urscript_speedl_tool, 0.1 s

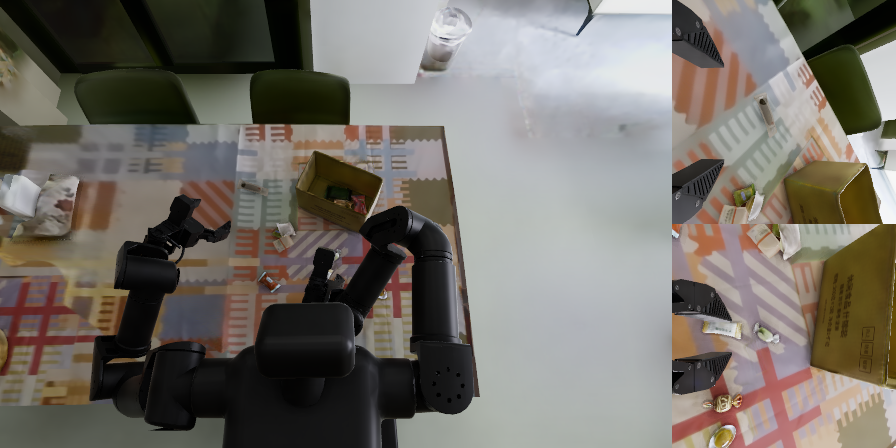R -4 1165 257, 12 89 45, 97 0 -26, 38. L -339 1102 437, 30 71 63, 81 15 -56, 102. Camera 1237, 1 94 34, 100 -1 0

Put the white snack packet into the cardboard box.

speedl(in_tool([0.092, 0.263, -0.027, 0.08, -0.04, -0.27]), a=5) # right
rq_move(163) # right
speedl(in_tool([0.050, 0.105, 0.051, -0.26, -0.57, 0.35]), a=5) # left
rq_move(34) # left
